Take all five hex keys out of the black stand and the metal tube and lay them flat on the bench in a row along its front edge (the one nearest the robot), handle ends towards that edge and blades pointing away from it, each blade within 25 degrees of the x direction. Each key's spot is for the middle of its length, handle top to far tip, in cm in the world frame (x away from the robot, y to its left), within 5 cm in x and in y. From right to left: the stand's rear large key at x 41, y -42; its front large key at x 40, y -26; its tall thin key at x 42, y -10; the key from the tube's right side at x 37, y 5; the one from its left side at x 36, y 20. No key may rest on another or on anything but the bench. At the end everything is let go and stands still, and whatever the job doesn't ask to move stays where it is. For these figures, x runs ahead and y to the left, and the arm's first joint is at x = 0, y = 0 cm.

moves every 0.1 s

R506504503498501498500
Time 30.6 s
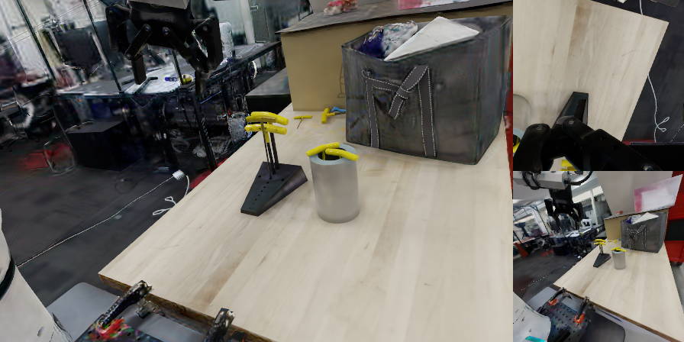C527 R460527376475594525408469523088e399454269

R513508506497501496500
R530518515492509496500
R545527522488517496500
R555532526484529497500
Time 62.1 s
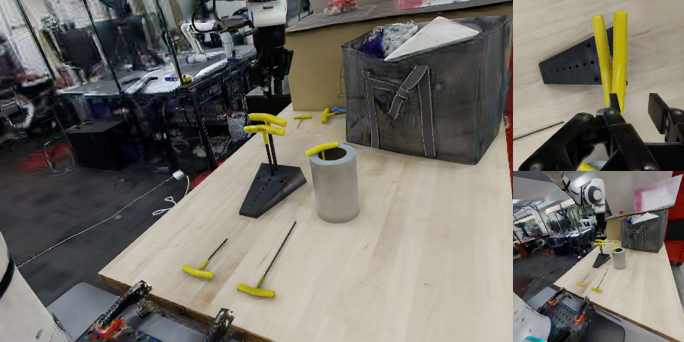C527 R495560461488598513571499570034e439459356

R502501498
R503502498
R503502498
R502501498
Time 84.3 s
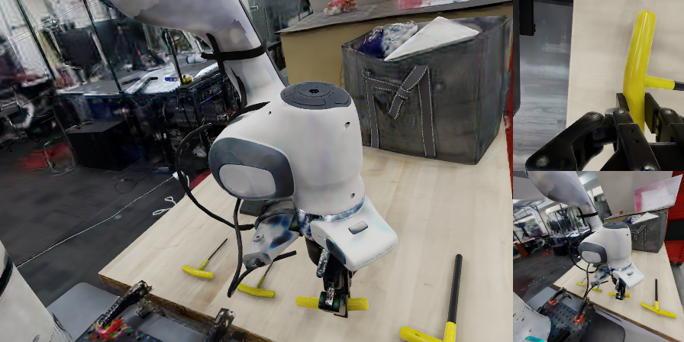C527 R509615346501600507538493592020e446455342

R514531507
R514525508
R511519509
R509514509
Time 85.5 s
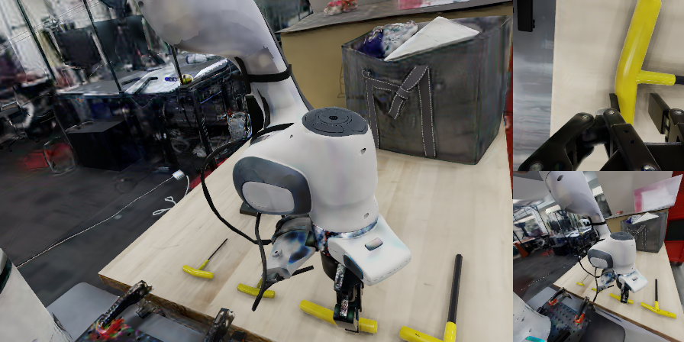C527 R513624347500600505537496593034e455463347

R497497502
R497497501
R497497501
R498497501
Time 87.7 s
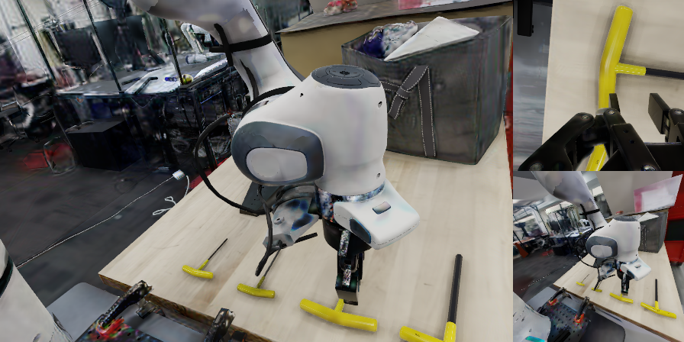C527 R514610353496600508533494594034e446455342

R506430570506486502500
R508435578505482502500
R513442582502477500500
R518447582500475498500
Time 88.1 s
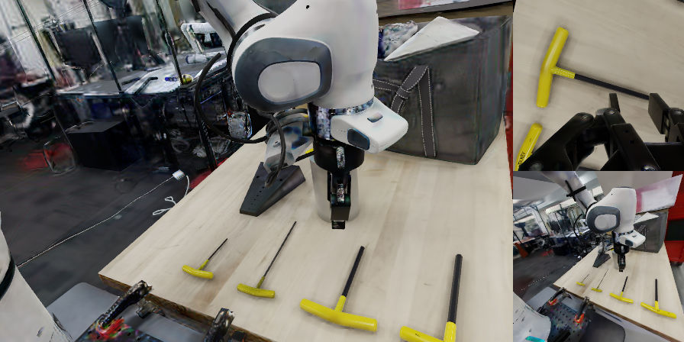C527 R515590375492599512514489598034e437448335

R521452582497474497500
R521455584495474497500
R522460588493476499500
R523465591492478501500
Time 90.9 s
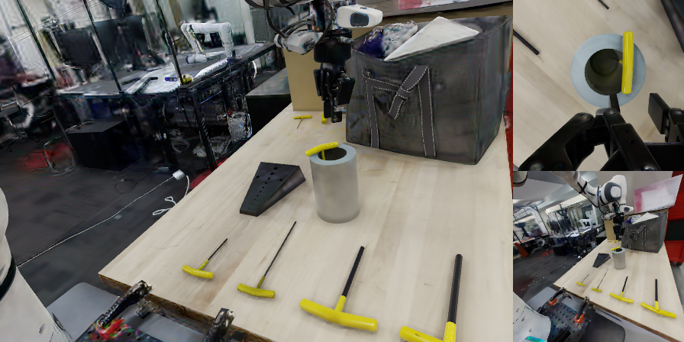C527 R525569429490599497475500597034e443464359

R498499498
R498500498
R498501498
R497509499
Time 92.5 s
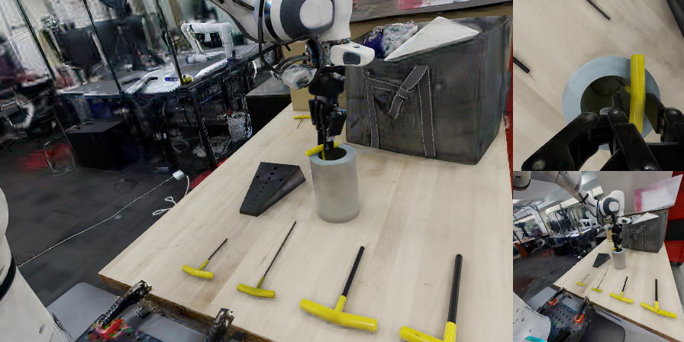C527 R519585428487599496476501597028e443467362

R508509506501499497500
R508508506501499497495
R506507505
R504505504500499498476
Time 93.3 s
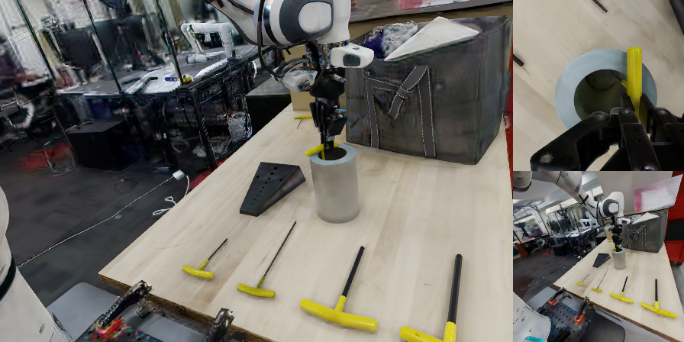C527 R521586429490599498474500597012e443467363

R503503499499500500488
R503503499
R502503499
R502503498
R501503498
R501503498
R501503498
R501503498
R501503498
R500503498
R500503498
R500503497
R500503497
R500503497
R500503497
R500503497
R500503497
R500503497
R500493497
R500483497
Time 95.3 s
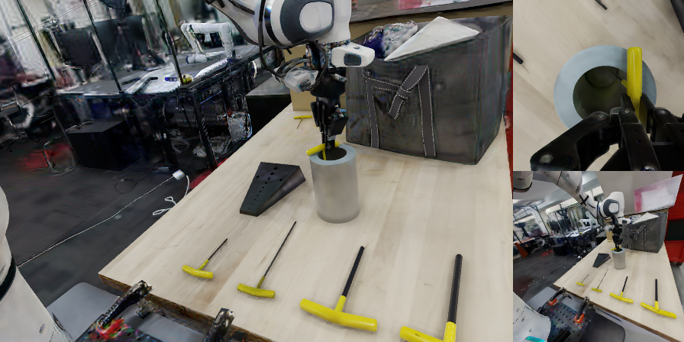C527 R521586430490599498474500597012e443467363

R500455497
R499428498
R495408498
R490398496
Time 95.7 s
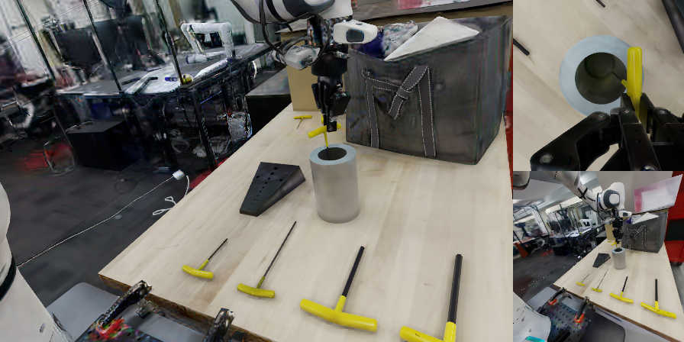C527 R523573431491600498473499596012e442465361

R472409493500500501490
R455424491499499501490
R431451491500487499490
R412472490500477497490
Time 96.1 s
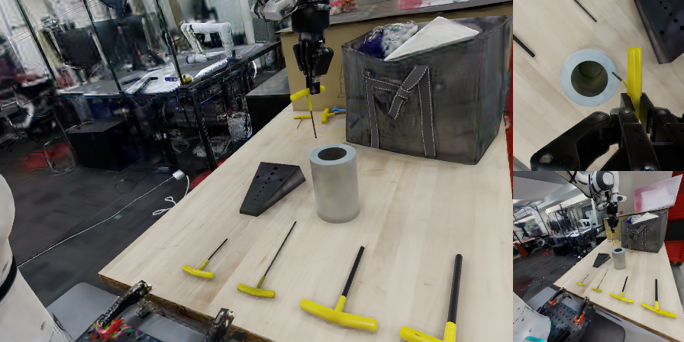C527 R517554433491600499469498595012e437458354

R404493489501463495490
R404505489503453493490
R412511488503447491490
R420513486503444490490
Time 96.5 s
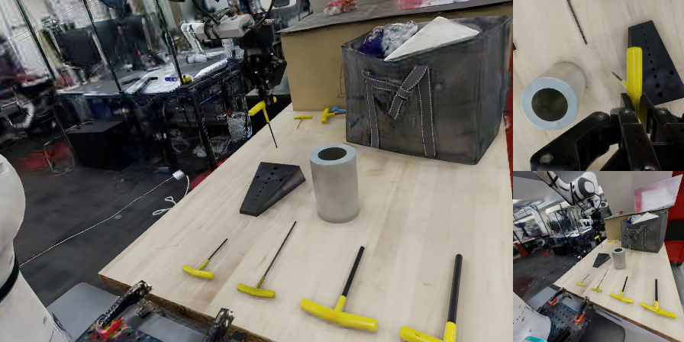C527 R489557436499600497428502570012e426449344

R427512487502443489490
R432511488502443489490
R435510489501442489490
R437510490500442489490
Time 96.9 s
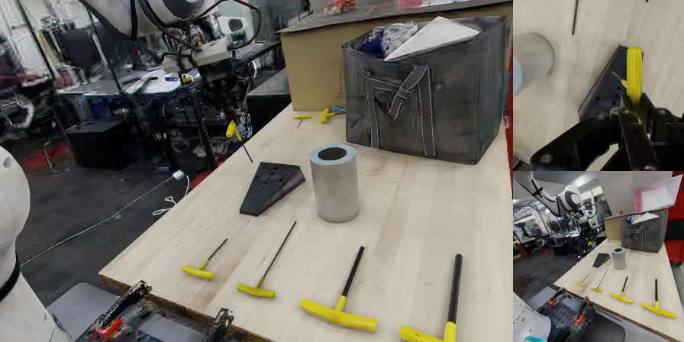C527 R472564436510600499404510526012e421446339

R437510491500442489490
R437510492499442488490
R435512492499442487490
R433513492498443487490
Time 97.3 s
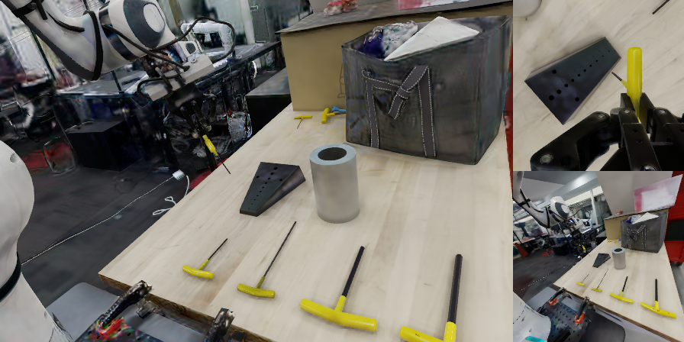C527 R451573437521598506410521462012e417445336

R425519491498446486490
R419524491498448485490
R419530489500462488490
R422535489501475491490
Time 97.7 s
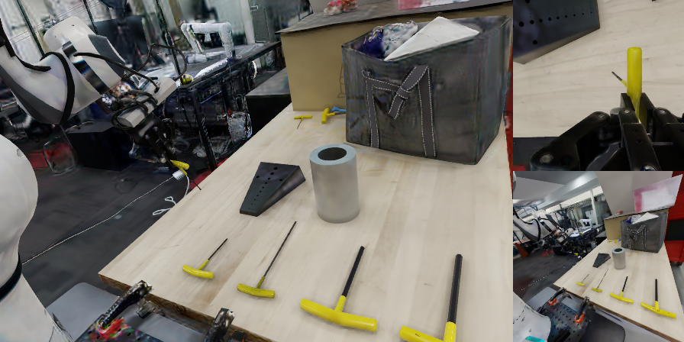C527 R427583435529595515442529424012e413445338

R440536486502488495490
R455535486502494497490
R471528483503498499490
R479522481503500500490
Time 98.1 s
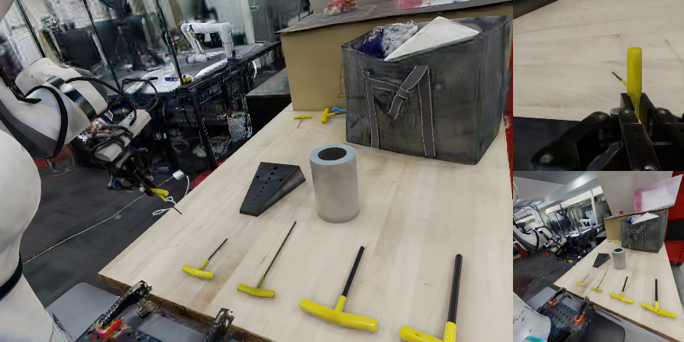C527 R414595431531594516450530419012e409448345

R483516479504501500490
R483511477504501501490
R483507474503501502490
R484504471502501503490
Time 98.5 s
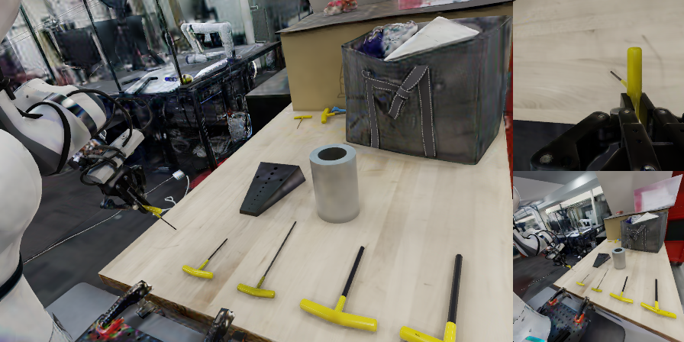C527 R408603424530594517449530419012e408450348

R488506466499501505490
R489512457496502508490
R492521451492503511490
R496528449488503513490
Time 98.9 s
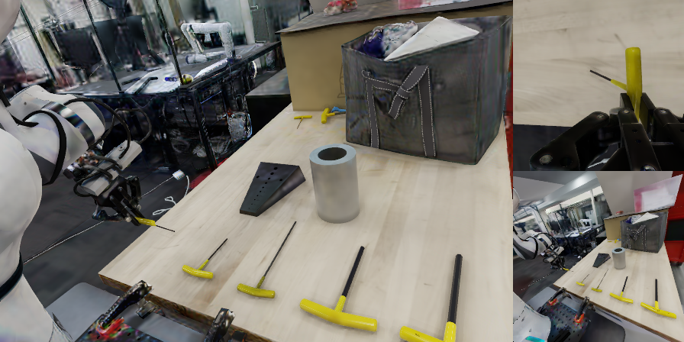C527 R405606418525596514447526419013e408450348

R499532457488503513490
R500534467489502512490
R500532478492501510490
R499529485494500509490
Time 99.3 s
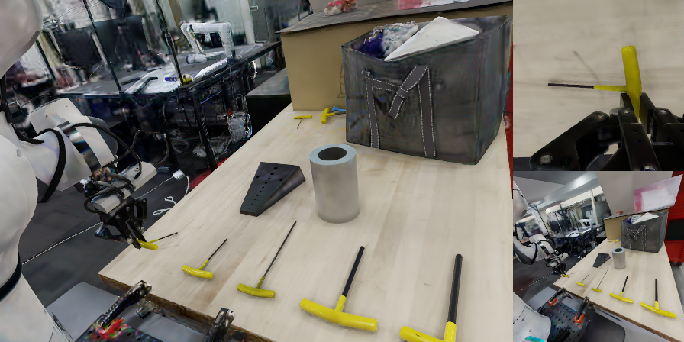C527 R405617408512599502443509418013e411453355

R500525491497500507490
R501522495498500506490
R500513498499500504490
R500506500
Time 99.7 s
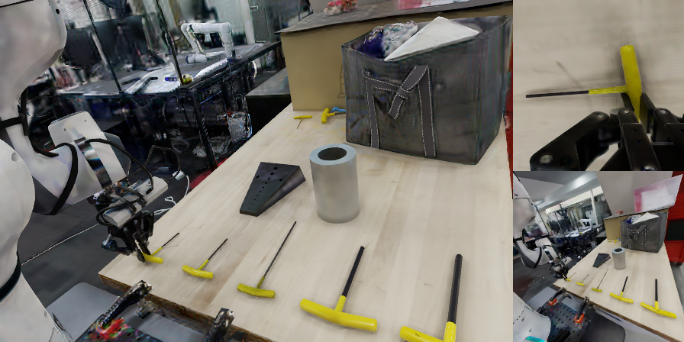C527 R406624405507600499442503418013e413458361

R499499502501500501521
R498495502501500501522
R500500500500500500521
R500500500500500500512
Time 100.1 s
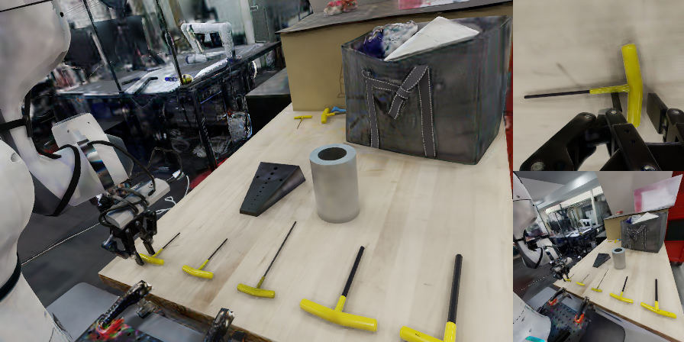C527 R406625406507600499442503419031e413459362

hold
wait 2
R499491500
R500482500
R502459502501500497540
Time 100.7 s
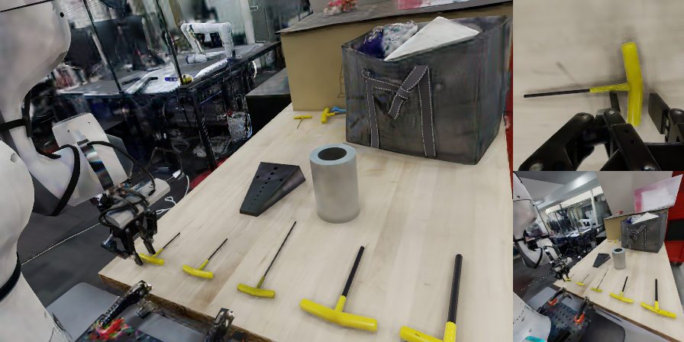C527 R405625406506600499442502419035e414458361

R506435503501499493540
R513415506502499491540
R519402506502499491540
R521413501502499492533
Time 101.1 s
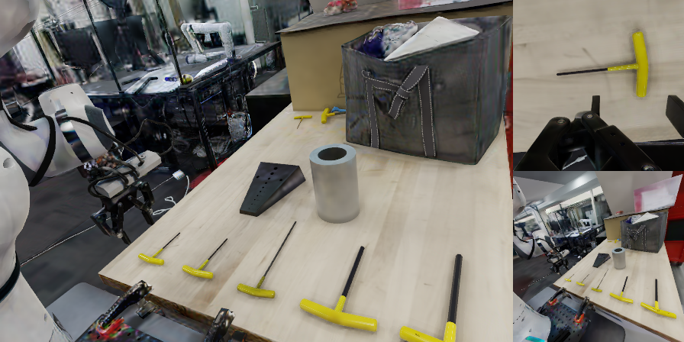C527 R406611411510600499441505419065e414451350

R521430496501499493523
R516455490501499494514
R511473488500499496505
R507484488
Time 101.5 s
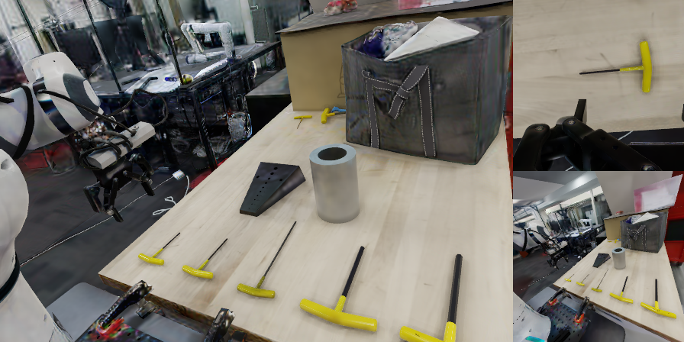C527 R410596412514599501442509419088e412445336

R505488489
R505488491
R505488492
R504487494
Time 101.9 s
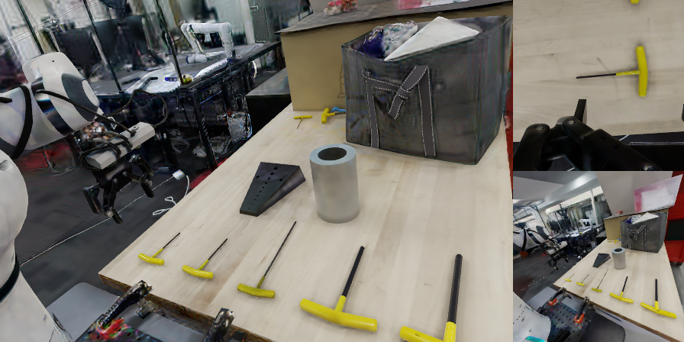C527 R410596411515599499443508419088e411444335

R504488496
R502491498
R501495499
hold
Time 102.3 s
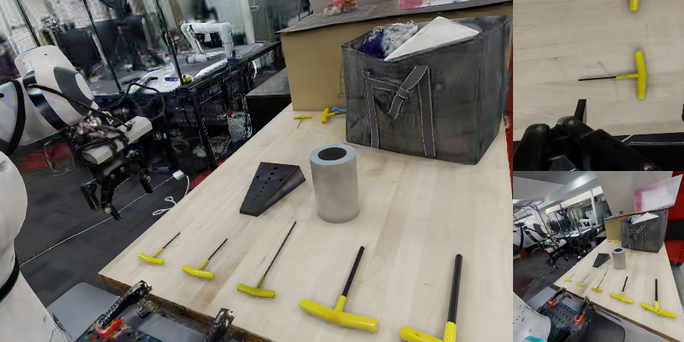C527 R411593410516599500443510418088e411443331

hold
R499503502
R499503502
R499503502
R499503502
R499503502
R499503502
R499502502
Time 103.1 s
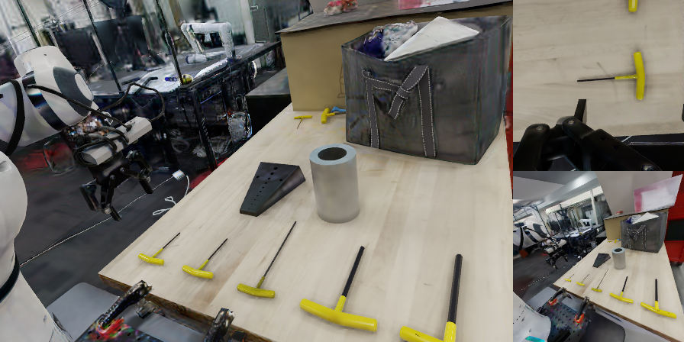C527 R411593409516599500443509418088e411443331

R499501503
R500500504
R500500504
R500500503
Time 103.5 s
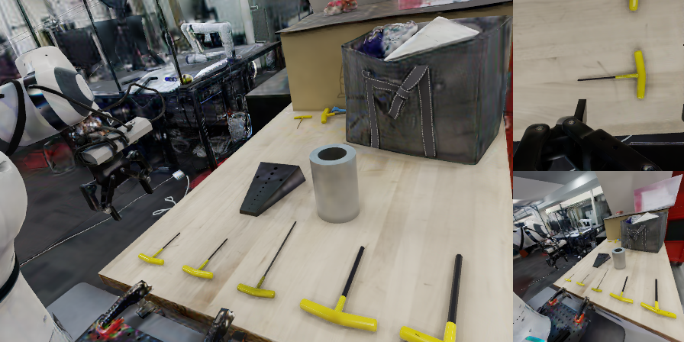C527 R411593410516599500443509418088e411443331

hold
hold
hold
hold
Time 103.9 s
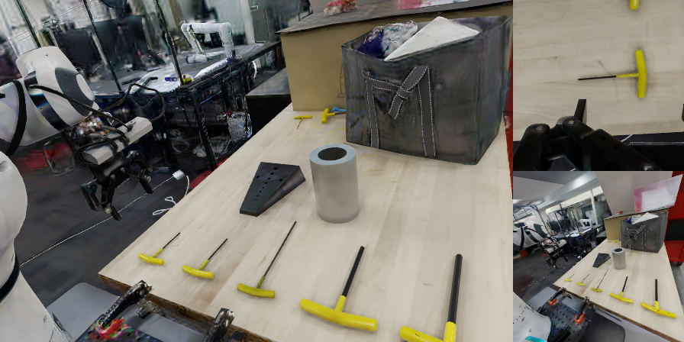C527 R411594410516599500443509418088e411443331

hold
hold
hold
hold
